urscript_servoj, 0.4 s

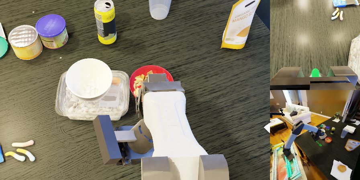R joints -23 130 96 -63 -30 -108, 398 -114 59, 10 50 -86, 99 -13 4, 18. Camera 147 -3 788, 49 -22 -84, -42 -91 0
servoj([-0.3977, 2.2747, 1.6748, -1.0915, -0.5243, -1.8765])
rq_move(193)

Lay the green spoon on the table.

servoj([-0.4096, 2.2931, 1.5953, -1.0751, -0.4906, -2.0260])
rq_move(255)
